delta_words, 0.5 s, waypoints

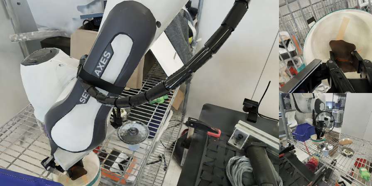R -180 525 347, 0 100 -1, -64 -1 -76, 35. Camera 564, 0 61 80, 100 0 0

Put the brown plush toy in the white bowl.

R left 3 down 4 away 3 tipaway 1 close 35
